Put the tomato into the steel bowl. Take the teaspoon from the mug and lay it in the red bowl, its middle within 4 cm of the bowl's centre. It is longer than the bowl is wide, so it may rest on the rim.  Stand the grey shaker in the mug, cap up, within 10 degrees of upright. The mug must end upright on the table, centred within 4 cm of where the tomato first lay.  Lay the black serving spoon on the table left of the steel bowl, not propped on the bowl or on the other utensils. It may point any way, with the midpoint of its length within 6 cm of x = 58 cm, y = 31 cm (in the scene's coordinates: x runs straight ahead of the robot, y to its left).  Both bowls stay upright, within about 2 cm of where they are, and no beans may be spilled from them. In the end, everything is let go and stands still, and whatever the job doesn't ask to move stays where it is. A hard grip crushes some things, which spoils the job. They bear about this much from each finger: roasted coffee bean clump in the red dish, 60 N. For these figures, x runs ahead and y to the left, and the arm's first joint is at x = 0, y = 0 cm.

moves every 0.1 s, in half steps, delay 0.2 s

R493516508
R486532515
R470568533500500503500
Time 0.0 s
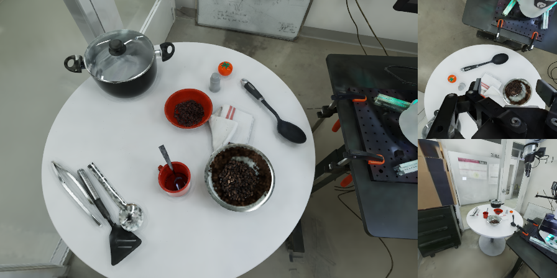C563 R564542360518598499522495403081e666477328

R456596548501500504500
R444628565502500506500
R440648576502500506500
R436658584
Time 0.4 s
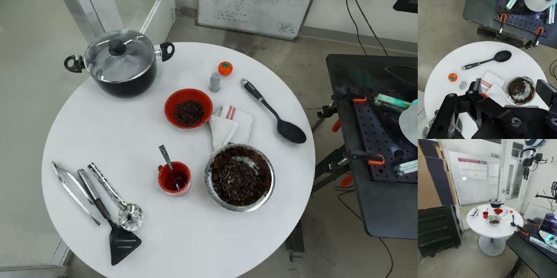C563 R558554364516599498521495402081e661476330

R434660585502498506500
R432660586
R430658583502498506500
R428658580499500506500
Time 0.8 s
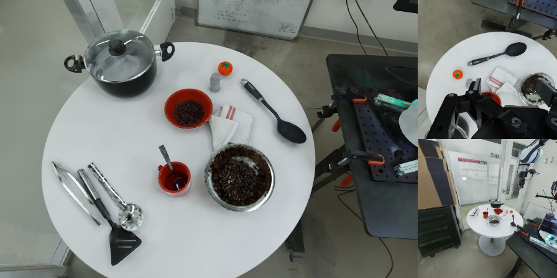C563 R549578376512599499520497402081e646475333

R425658580498500507500
R424658582499500506500
R420656586500500507500
R415658590500500507500
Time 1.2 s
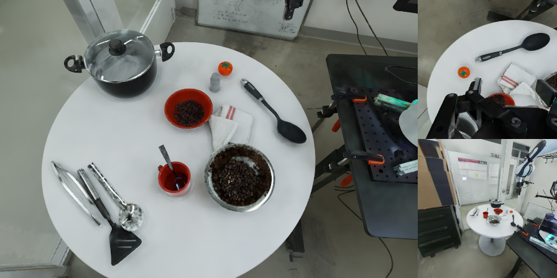C563 R540602386509600499520497402081e626479337

R413660591500500507500
R413662591502500506500
R411666588500498507500
R413664581500498507500
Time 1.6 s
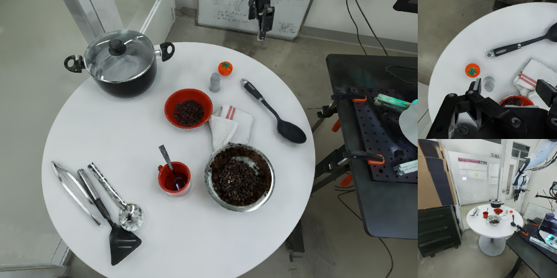C563 R531624398505600500519499402081e604489342

R415664577499500508500
R425646567499500508500
R434628555499500508500
R445596544498498507500
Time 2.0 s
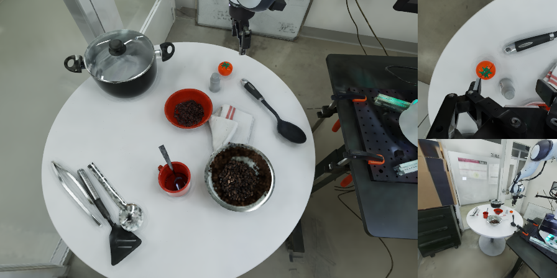C563 R522648408503600500519500402081e588505350

R454568532498498507500
R463538521498500507500
R471516515498500507500
R476504508499500506500
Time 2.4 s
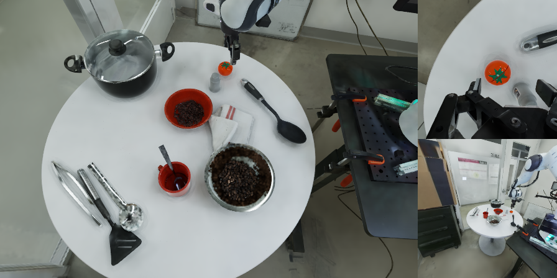C563 R517661413503600500519500402081e581516355

R480500507
R484500505
R485500504
R490502503
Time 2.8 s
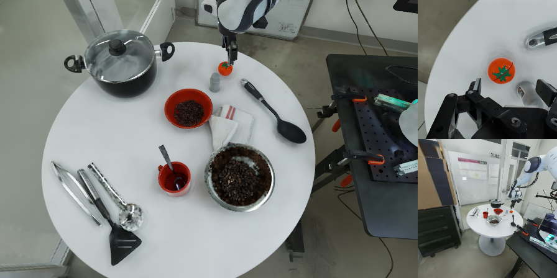C563 R516661413502600501519500402081e580518356

R492502503
R497502502
hold
hold
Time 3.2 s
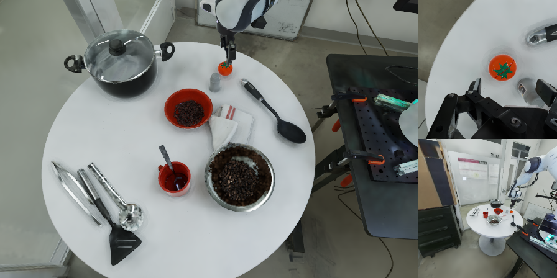C563 R515661413501600500519500402081e580519357

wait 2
R500520500
R500540503
R500566503
R499586506
R499582506
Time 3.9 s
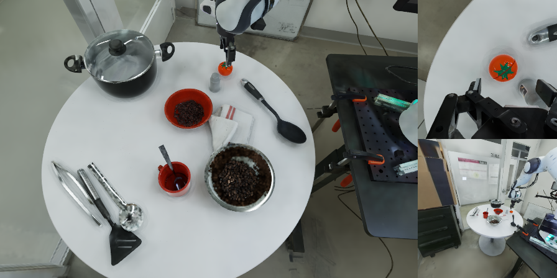C563 R515665413500600500519500402081e579522358

R499570506
R498552504
R497538502
R497522502
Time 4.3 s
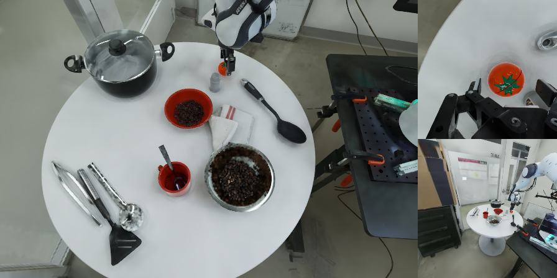C563 R516677413501600500519500402081e577529360

R497510502
R497502502
hold
hold
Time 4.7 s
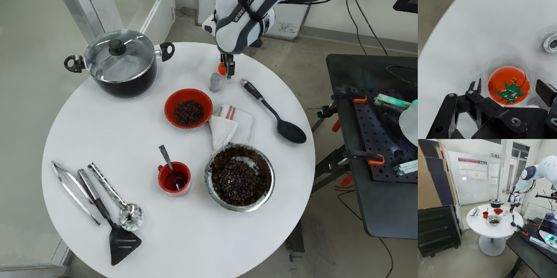C563 R516680413501600500519500402081e576532360

hold
hold
hold
R502500499500500500460
R502500499500500500460
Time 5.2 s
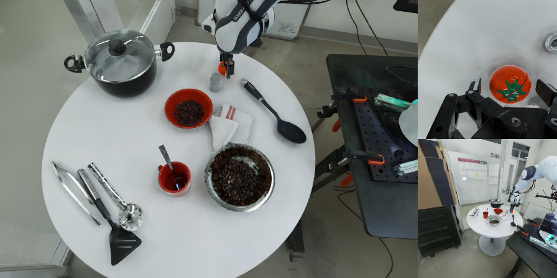C563 R515679414500600500519500402081e576532361

R502500499500500500460
R502500499500500500460
R502500499500500500460
R502502499500500500460
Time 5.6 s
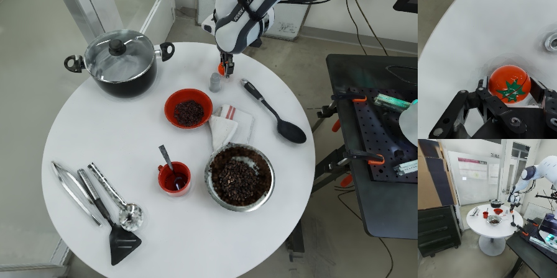C563 R515679414500600500519500402054e576532361

R503502498500500500460
R503502498500500500460
hold
hold
